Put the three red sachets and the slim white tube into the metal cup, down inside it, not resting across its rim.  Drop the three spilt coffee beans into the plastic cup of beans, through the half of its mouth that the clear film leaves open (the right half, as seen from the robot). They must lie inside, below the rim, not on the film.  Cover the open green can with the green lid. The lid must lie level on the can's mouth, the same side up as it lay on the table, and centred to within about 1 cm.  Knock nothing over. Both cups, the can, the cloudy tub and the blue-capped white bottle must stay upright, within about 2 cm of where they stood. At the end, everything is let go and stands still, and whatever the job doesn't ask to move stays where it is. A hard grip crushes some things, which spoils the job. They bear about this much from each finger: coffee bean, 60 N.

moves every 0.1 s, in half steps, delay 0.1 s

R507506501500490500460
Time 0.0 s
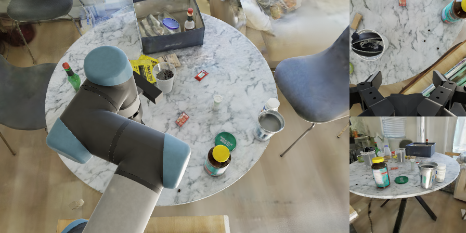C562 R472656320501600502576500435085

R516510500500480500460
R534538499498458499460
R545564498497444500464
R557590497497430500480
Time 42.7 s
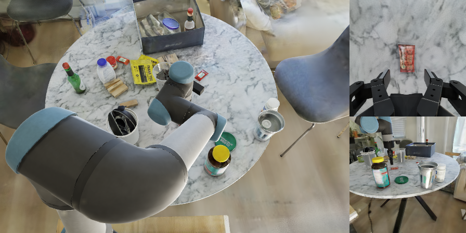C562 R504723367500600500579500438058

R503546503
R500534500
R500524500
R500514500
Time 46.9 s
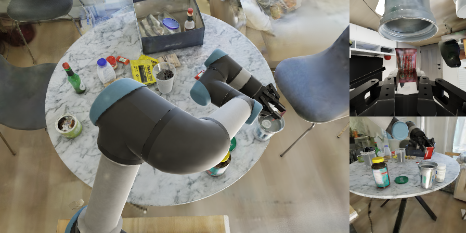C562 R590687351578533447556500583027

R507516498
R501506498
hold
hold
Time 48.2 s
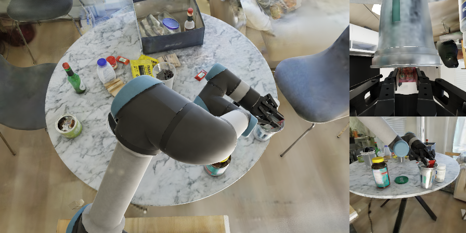C562 R593701350580531448555500584027

R500506500500500500514
R500506503500500500514
R500502503500500500514
R500498503500500500509
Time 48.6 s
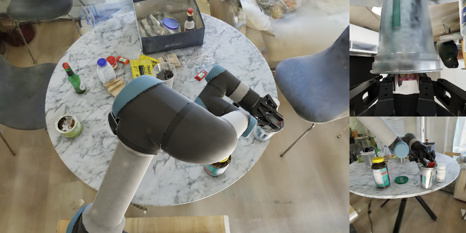C562 R593702350579531448555500584036

R500496500
hold
R500496503
R500496503
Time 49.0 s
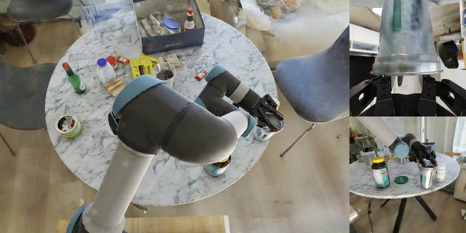C562 R593702349579531448555501584041

R500496503
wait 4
R500480500
R500464500
R480450512502498504500
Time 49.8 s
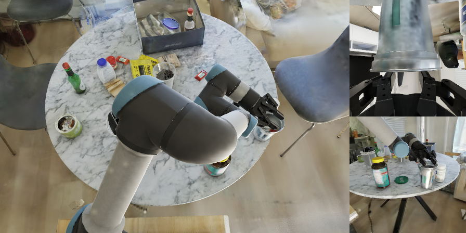C562 R593700350579531448555500584041

R461450525507498508500
R424456549510498516517
R402468564515498520517
R382478577515496523517
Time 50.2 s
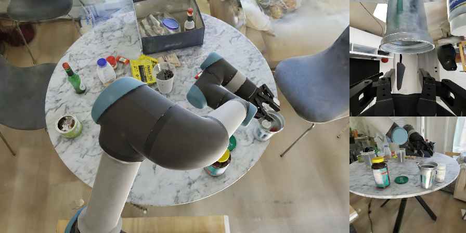C562 R585692355578538450554501584047

R380484578517496524505
R380490578515496525500
R380494578515498525500
R380498578515498523500
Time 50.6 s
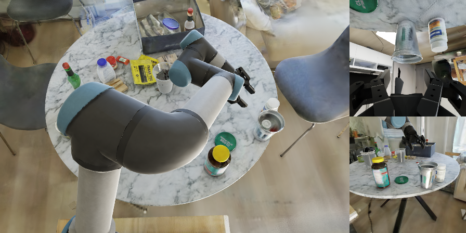C562 R563689369572554456552501585058

R379498580517498524500
R377502578515496525500
R377504578515496525500
R377508578514496524500
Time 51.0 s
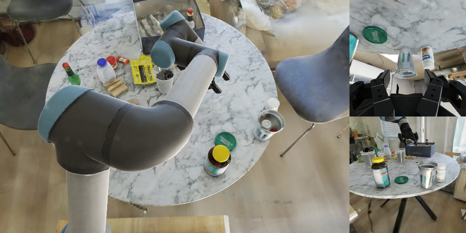C562 R541689384563568463550500586058

R379512580514498524500
R377516578513496526500
R379518577513496526500
R379520577513496526500
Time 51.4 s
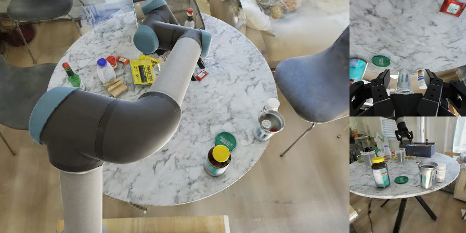C562 R519690398552580472549499587058

R379522577513498526500
R377524578513498526500
R377526578513496526500
R379530577513496526500
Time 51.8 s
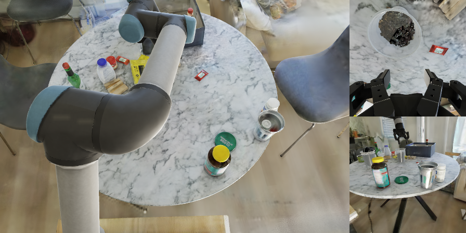C562 R497693412539590480547499588058

R379532577511496527500
R379536577511498527500
R379540577511498527500
R381546574511498524500
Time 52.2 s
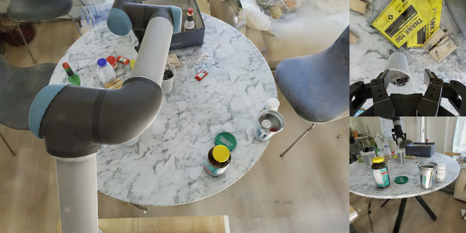C562 R475697426524596488545500589058

R383550575511496524500
R388560572511496524500
R391570568510496523500
R413576553508498519500
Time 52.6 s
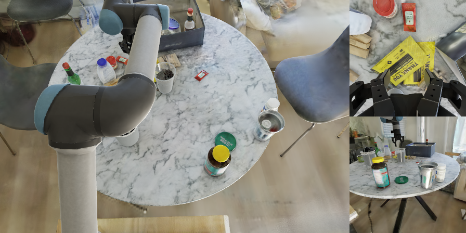C562 R454706440509600496543500590058

R432576543507498513500
R461566523504500508500
R476556514
R492538504
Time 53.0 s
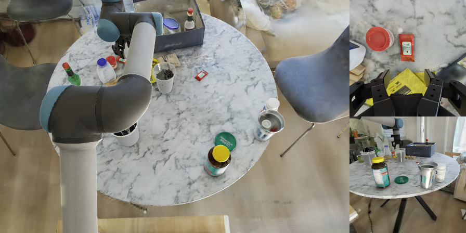C562 R443717446501600500543499590058

R495528503
R497516500
R497514500
R498510499
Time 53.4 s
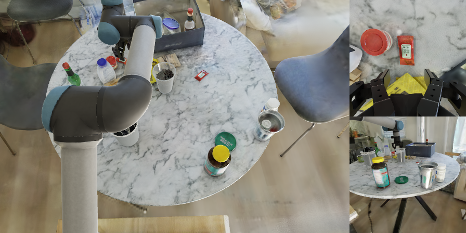C562 R443720447501600500543500590058

R498510499
R497508497
R498508499
R498506499
R498504499
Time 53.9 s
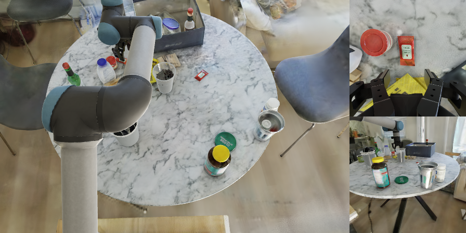C562 R442721447501600500543500590058

hold
hold
R493524505500496500500
R487544507500492500500
R487554507500492500500
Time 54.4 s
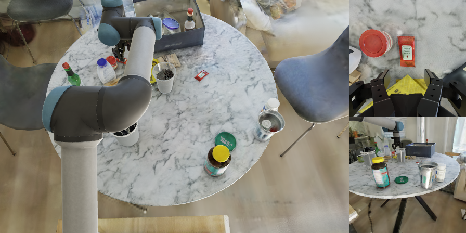C562 R442724447501600500542500591058

R492544504
R499532502
R500524500
R500516500
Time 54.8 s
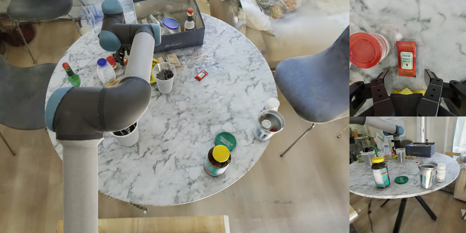C562 R440731448501600500539500592058

R500512500
R500506500
R500504500
hold
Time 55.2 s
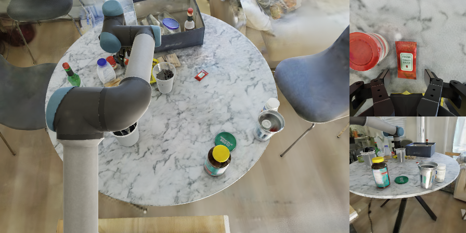C562 R440733448501600500539500592058

hold
hold
hold
hold
R500502500
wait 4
R500500500500500500460
R500500500500500500460
R500500500500500500460
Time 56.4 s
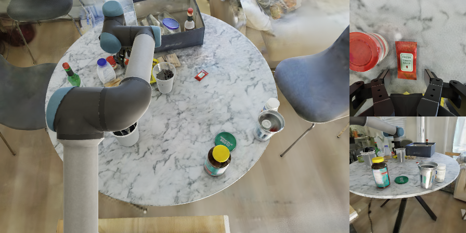C562 R440733448501600500539500592050

R500500500500500500474
R500502497499500502488
R500502497499500502488
R500502497500500500489
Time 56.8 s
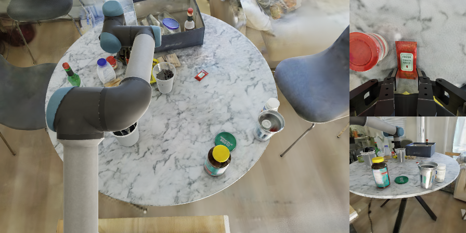C562 R440733448500600500539500592028

hold
hold
hold
hold
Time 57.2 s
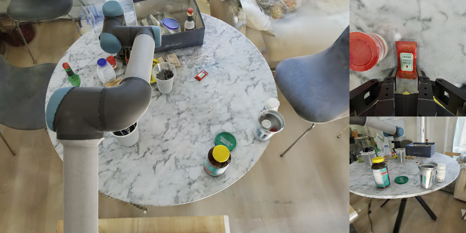C562 R440733448500600500539499592028

R500486497497502497490
R500472497495502493490
R513436490491504485490
R527412483491506480490
R555392467489508473490
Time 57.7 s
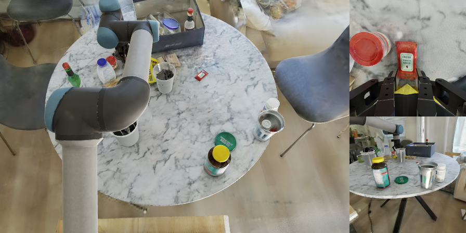C562 R442726447506600496541501591028

R572388458490508471490
R592396446489506473490
R601402442490506474490
R610416434489506476490
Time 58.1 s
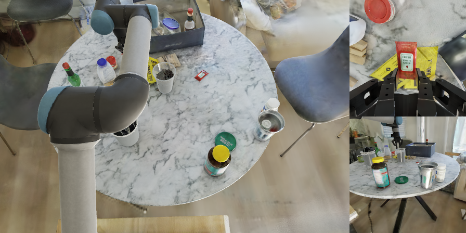C562 R455709439522597488544501590028

R615422431489506476490
R619432426488504477490
R620436428489504476490
R622442426489504476490
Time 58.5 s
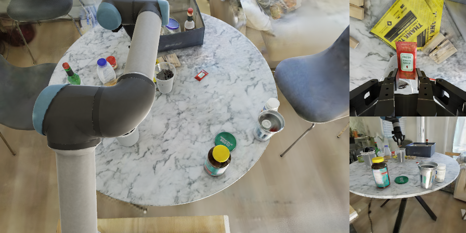C562 R475697426536591480547501588028

R623444424489504478490
R624450420489502478490
R625454418489502478490
R625458418489502478490
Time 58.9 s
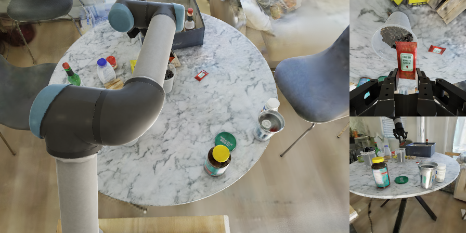C562 R496689413548583473548501587028

R627460420489504478490
R627464420489504478490
R627468420489504478490
R625472418489502478490
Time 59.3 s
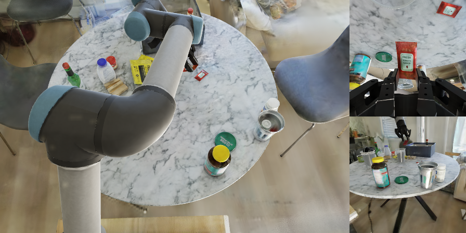C562 R519683398558574466550501587028

R626476417489502478490
R626480417489502478490
R628482418489504478490
R626488417489504478490
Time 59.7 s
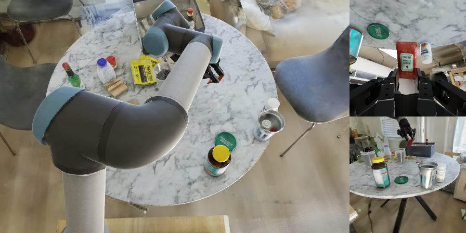C562 R541681384567563460551501586028

R626492417488504477490
R625498416486502479490
R625502418486502479490
R622508419488502480490
